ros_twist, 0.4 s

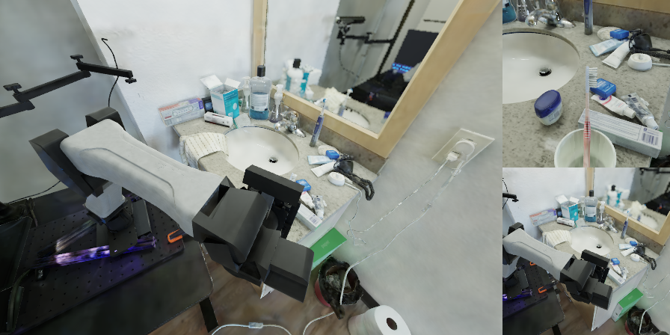R 361 -282 146, 79 48 -38, 51 -86 -4, 50. Camera 196 -449 518, 38 61 -70, 85 -52 1

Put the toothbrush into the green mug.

twist: {linear: {x: 0.002, y: 0.000, z: -0.001}, angular: {x: -0.01, y: 0.01, z: 0.01}}
gripper: {position: 0.050}
